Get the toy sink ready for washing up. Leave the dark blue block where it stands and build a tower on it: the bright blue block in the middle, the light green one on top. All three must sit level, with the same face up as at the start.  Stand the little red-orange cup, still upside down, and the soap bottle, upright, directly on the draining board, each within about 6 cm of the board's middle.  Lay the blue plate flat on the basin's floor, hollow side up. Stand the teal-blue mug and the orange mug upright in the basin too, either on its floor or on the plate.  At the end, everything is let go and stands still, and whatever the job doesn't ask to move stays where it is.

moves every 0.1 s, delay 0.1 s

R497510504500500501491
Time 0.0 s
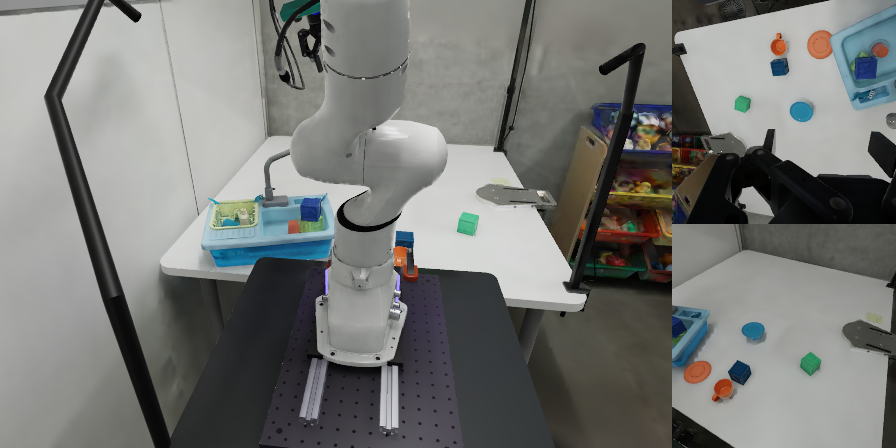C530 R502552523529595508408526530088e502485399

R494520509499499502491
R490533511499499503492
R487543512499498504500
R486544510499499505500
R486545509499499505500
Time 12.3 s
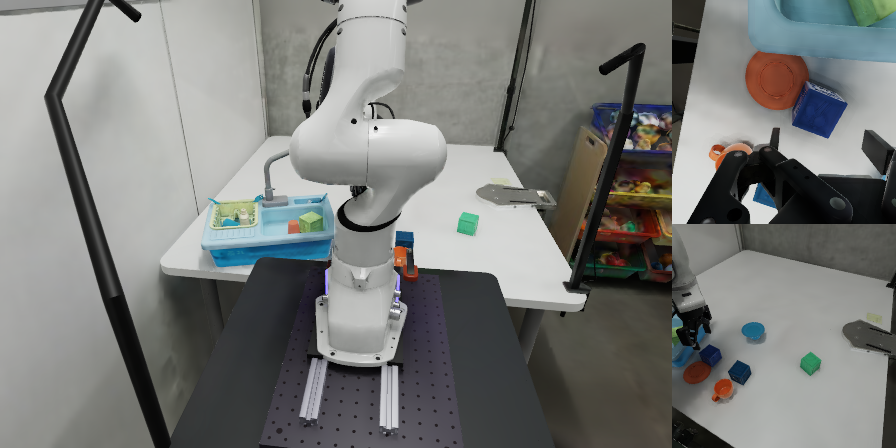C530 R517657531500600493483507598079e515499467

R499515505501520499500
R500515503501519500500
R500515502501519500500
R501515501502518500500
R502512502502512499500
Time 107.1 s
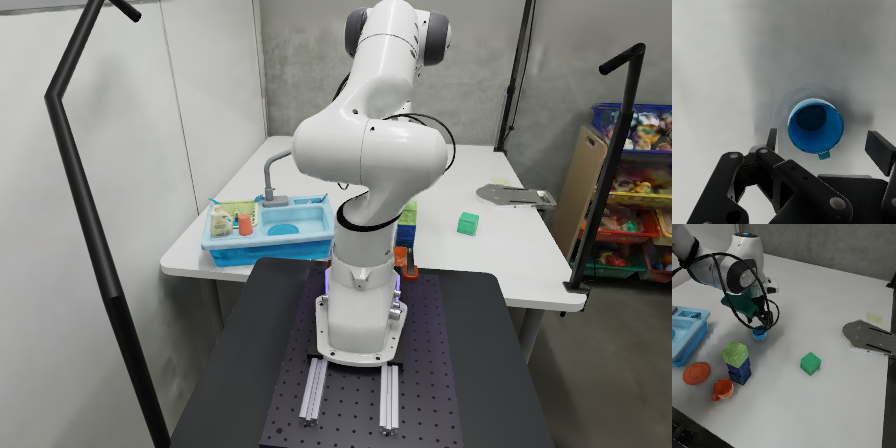C530 R548671574500600498404501527084e531528489

R501519506
R501516506
R501514506
R501513506
R502512506
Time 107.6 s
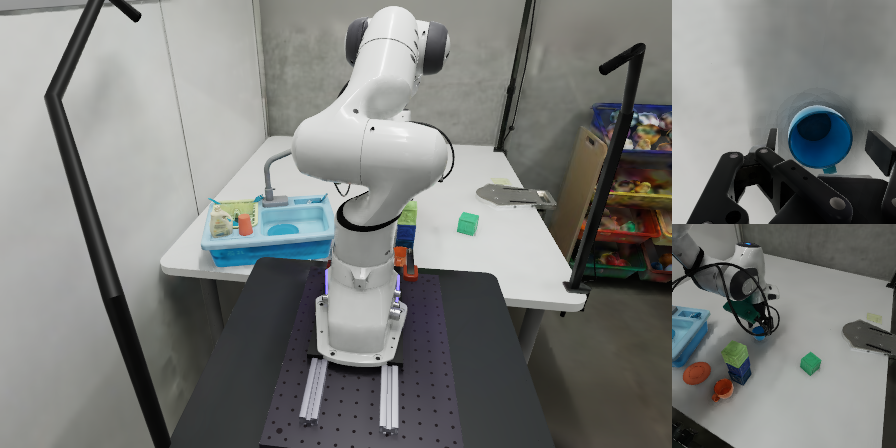C530 R548677574500600497404501527084e531533491

R502509506
R501507504
R501506502
R500504502
R501503502
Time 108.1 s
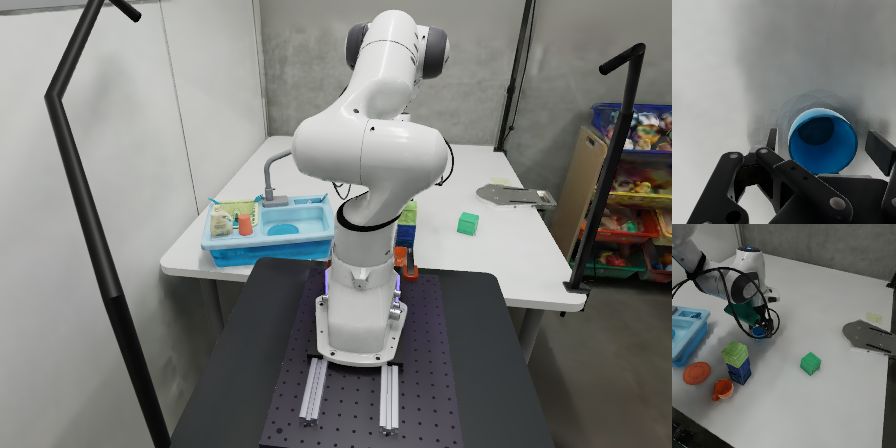C530 R548679574500600497404501527084e532535492

R501502502
R501501502
R501501502
R501501502
hold
hold
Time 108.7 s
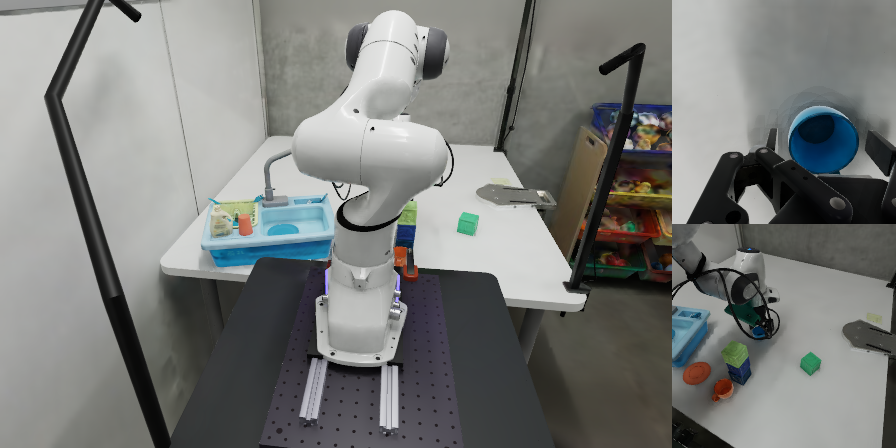C530 R548680575500600499404501527084e532535492

hold
R499500498
R499499498
hold
R500498499
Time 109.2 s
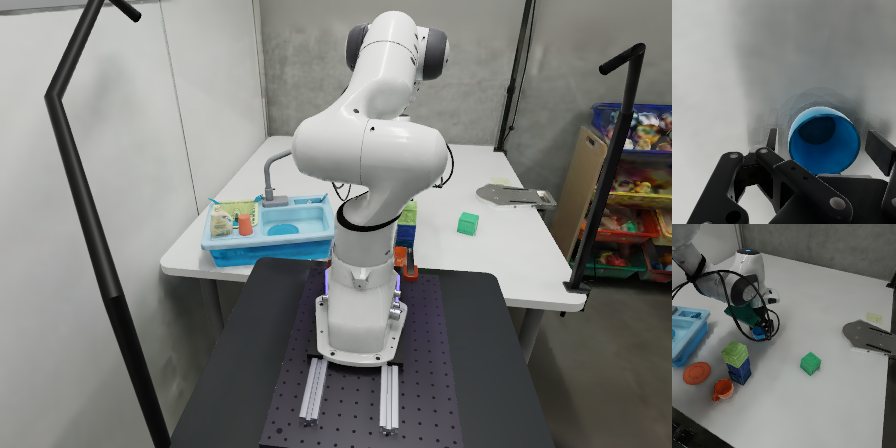C530 R548680575500600499404500527084e532535492

R500498499
R500498500
R500498500499500499460
R500498500499500499460
R500498500499500499460
R500498500499500500460
R500498499499500500460
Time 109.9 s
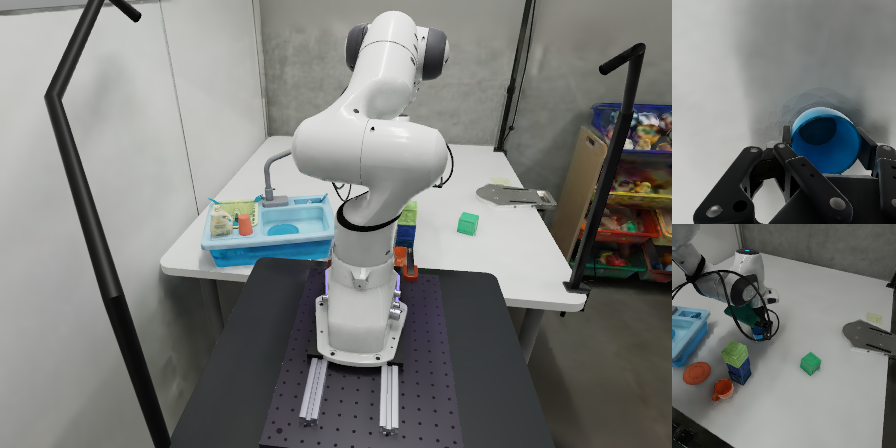C530 R548680575501600499404501527059e532535492

R500499499499500500460
R500499499499500500460
R500499499499500500460
hold
hold
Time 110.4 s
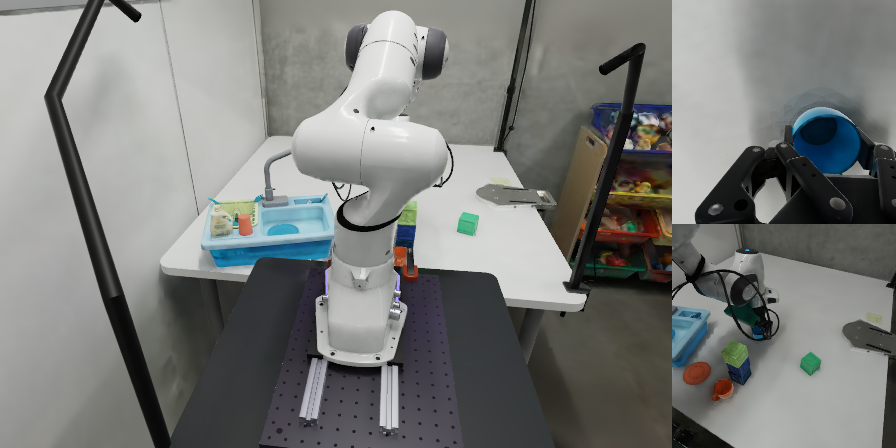C530 R548680575501600499404501527058e531535492

hold
hold
R498488492
R496475484
R489456477500502500490
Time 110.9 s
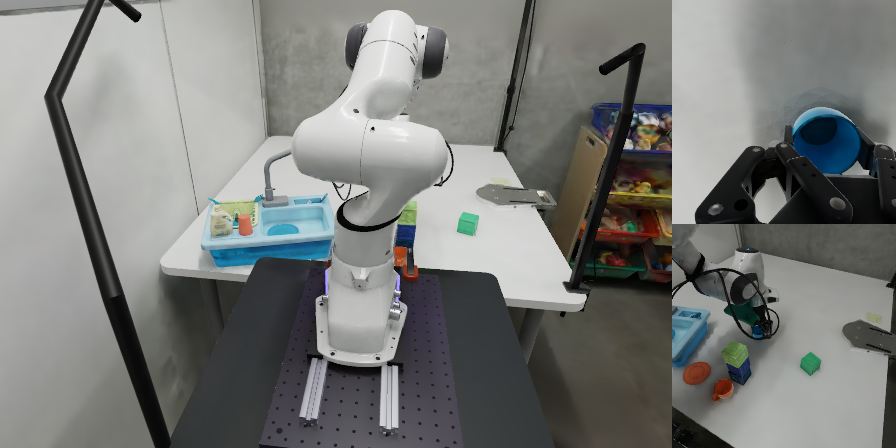C530 R548679574501600499404501527058e531533491

R482441472500504500490
R471437464500504500490
R461438456500505500490
R457451454500504501490
R457463454500504501490
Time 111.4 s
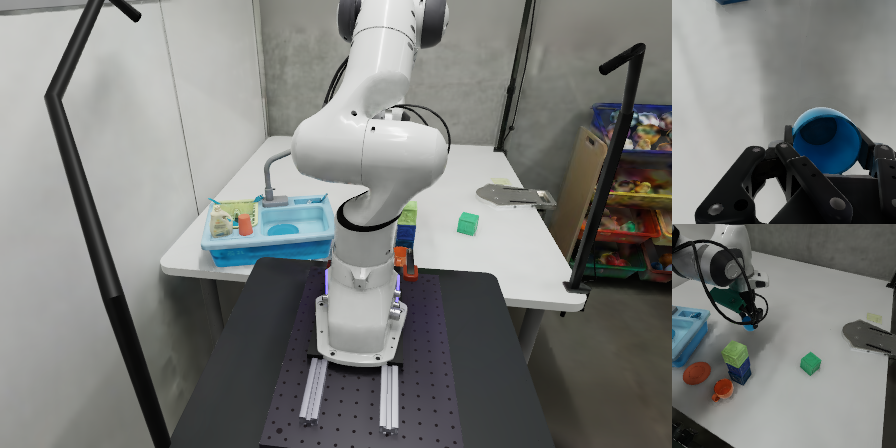C530 R540660568502600499405502531058e527517483

R461472458500504501490
R461479462501504501490
R461483466502504501490
R459485469502504501490
R457487472503504501490
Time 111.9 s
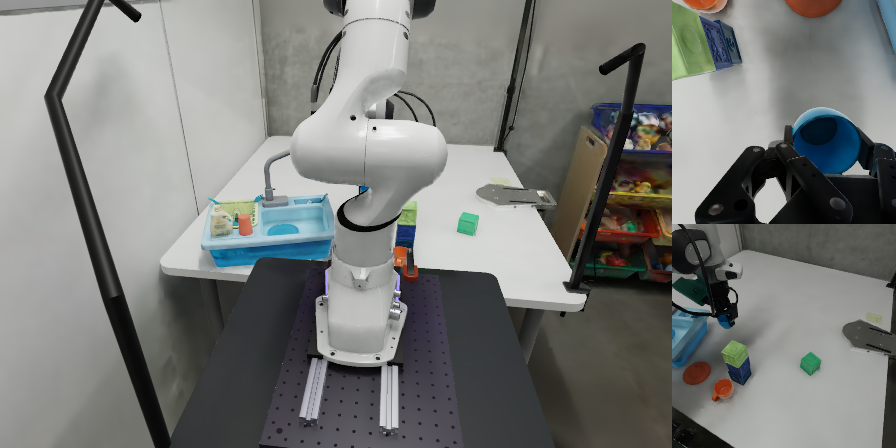C530 R525651554502600496407503536058e519504473

R456488475503503501490
R455489477503503501490
R454491480503503501490
R453493482504504501490
R452495484504504501490
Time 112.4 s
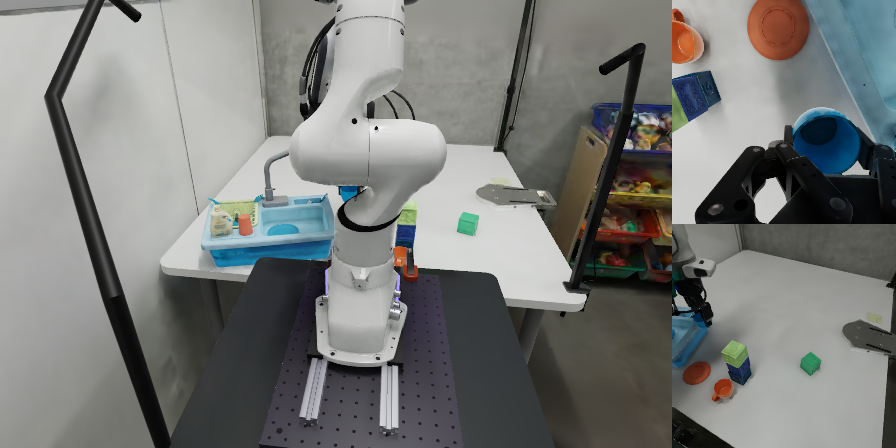C530 R509648545502600496408504540058e513499467

R466496489503502501490
R466498491503502501490
R465499492503502501490
R458501491503503501490
R465501493503502501490
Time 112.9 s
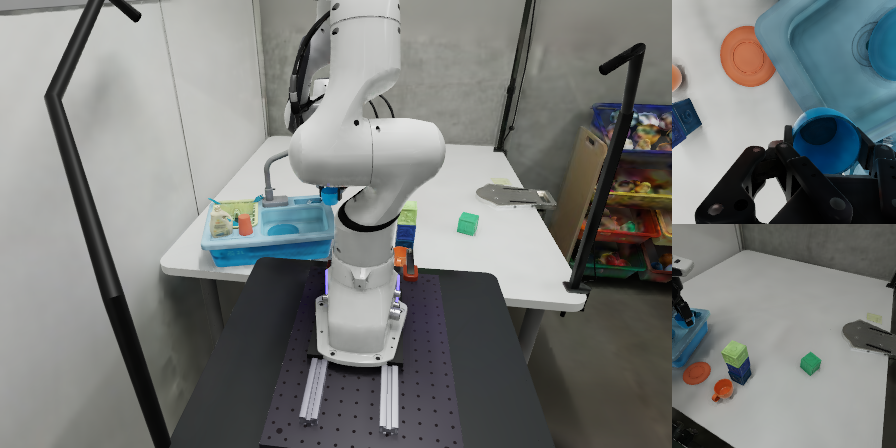C530 R494648540502600496410504543058e507497465

R463503494503502501490
R461504495503502501490
R456507496503502502490
R464507498503501502490
R463512499503502502490
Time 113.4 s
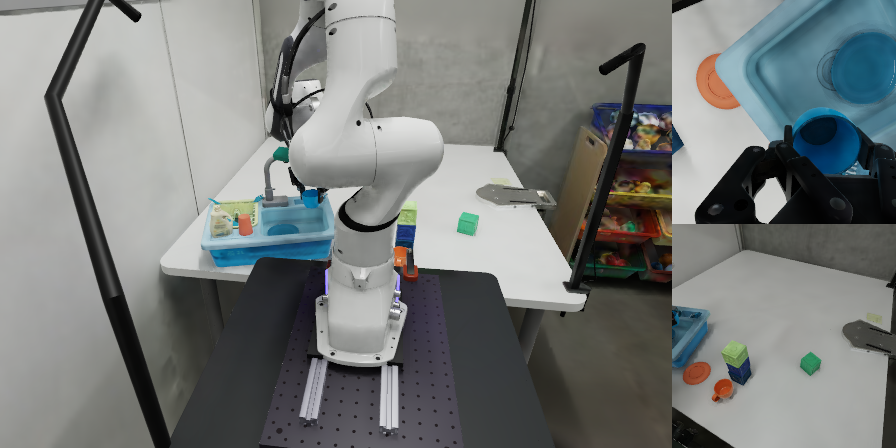C530 R480648537502600496411504546058e502497464

R461517500503502502490
R459521501503502501490
R463520503502502501490
R469523505502502502490
R477524508502502502490
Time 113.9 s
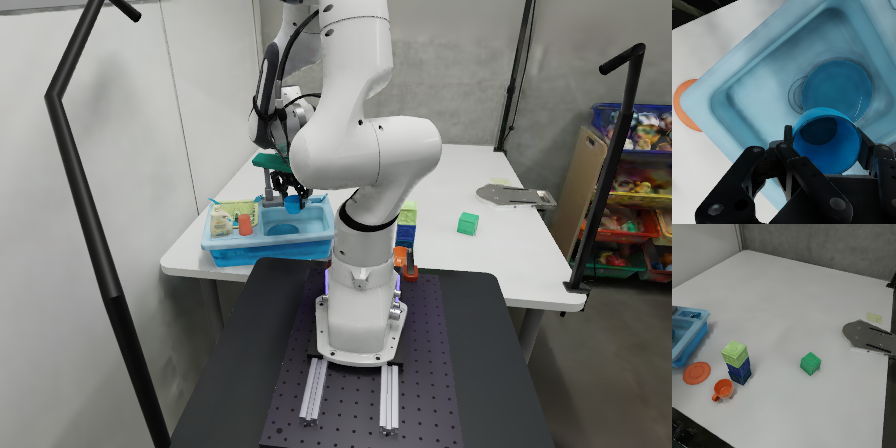C530 R467652533503600497413504549058e497499465

R482525508502501502490
R485524508
R486521508
R487518509502501501490
R488516509503501501490
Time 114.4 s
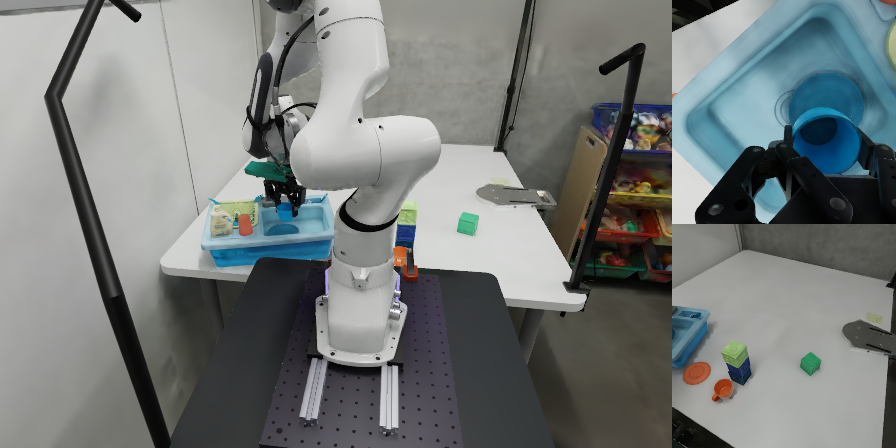C530 R462657532502600496414504550058e493503469

R489515509503501501490
R489515508503500502490
R490515508
R492513508
R493511508
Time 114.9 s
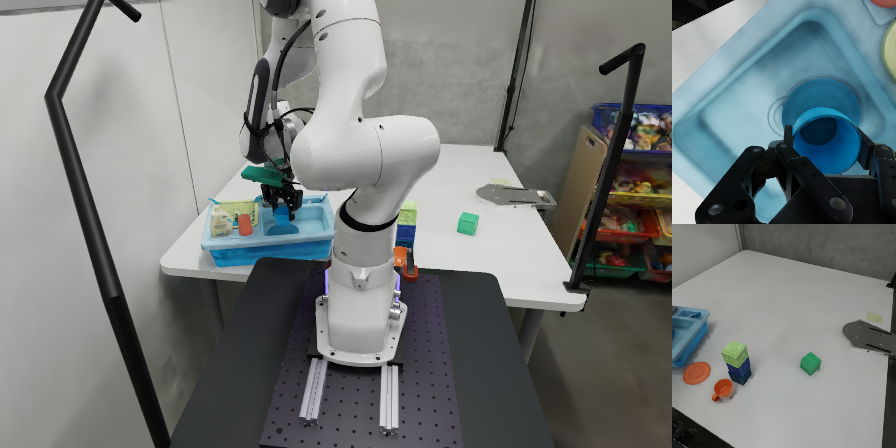C530 R460660532502600497414503551058e492505470

R494509509
R494507509
R494507509
R495506507
R497505504
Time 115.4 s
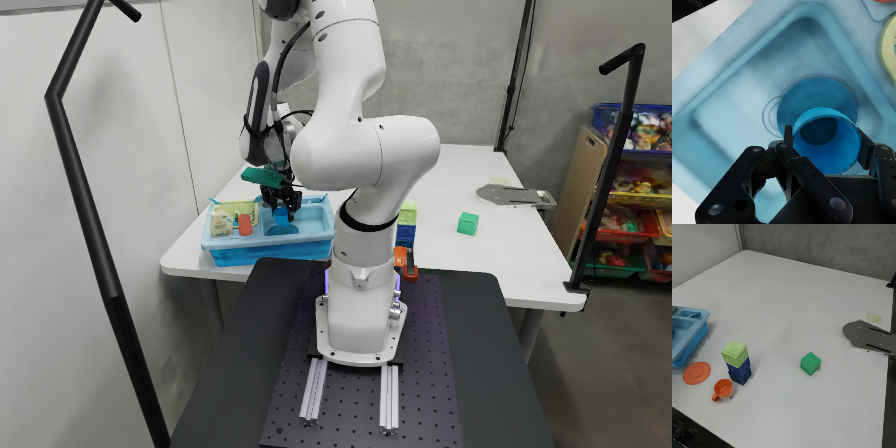C530 R459662533501600498414502551058e491506471

R498503502
hold
hold
R500498499
R500498499
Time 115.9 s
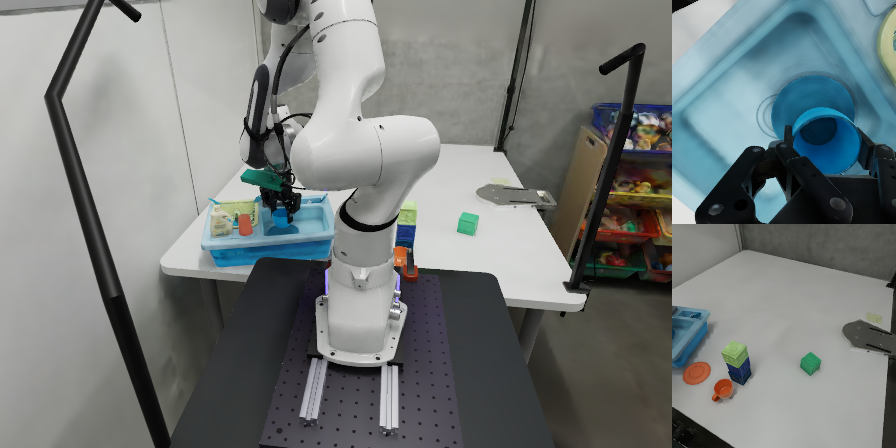C530 R458663534501600499414501551058e490508473

R500498499
R500498499
R500498499
R500498499
R500498499
R500498499
R499504499
R497509500
R497516501
R497522502
R498522502
R499520501
R499516501
R500512502
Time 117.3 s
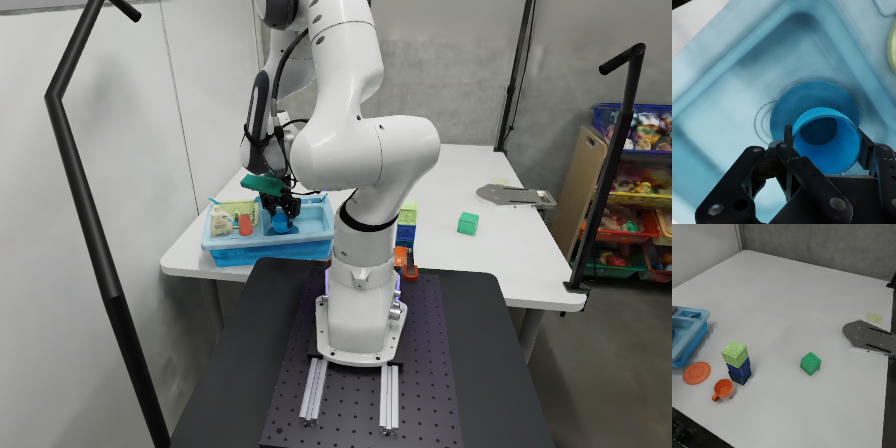C530 R458668533500600499414501551058e490510475

R500509502500500499514
R500507503500500499513
R500506503500500499513
R500506503500500499507
R501506502
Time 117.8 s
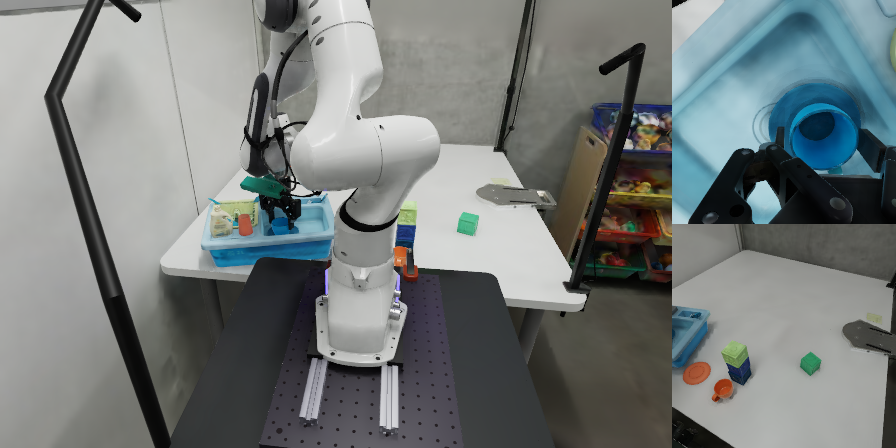C530 R457669533500600499414501551071e489511476

R501506502
R501505501
R501503501
hold
hold
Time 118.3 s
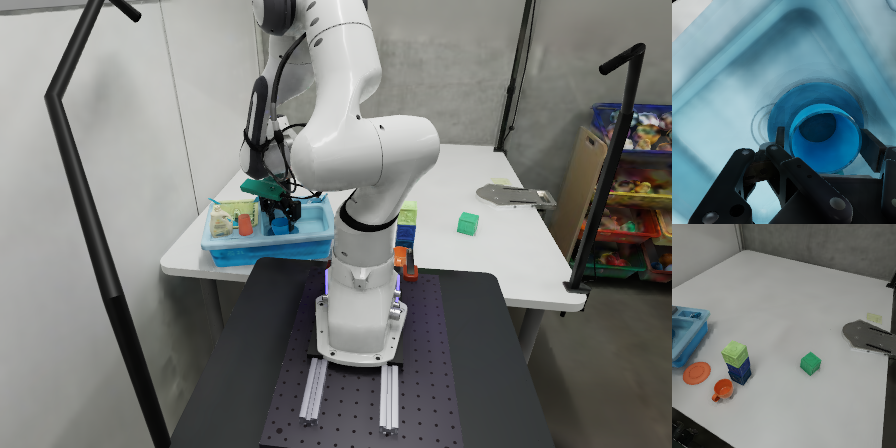C530 R458671534501600499414502551071e488512476

hold
R504485491
R509472482
R517454479501498500500
R525437478501497500500
R537440479501495500500
R548449478500494499500
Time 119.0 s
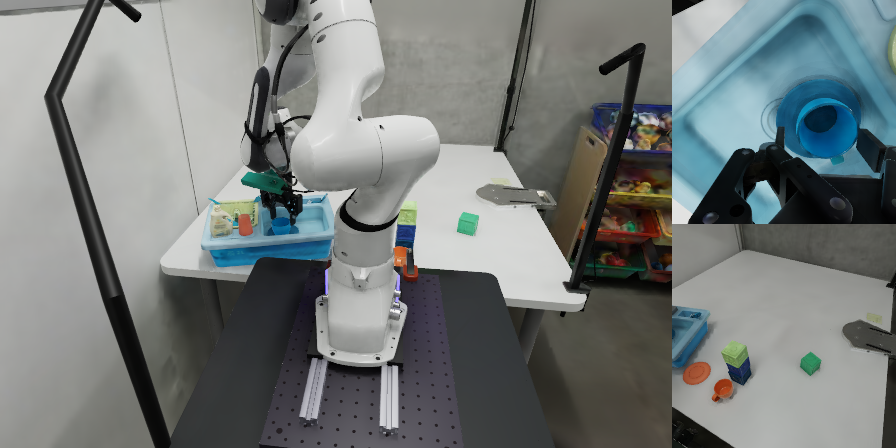C530 R459664533501600500414501551071e490508472

R550462477500493499500
R552474476499493499511
R552482477499492499511
R550486479500492500509
R550489479501492500500
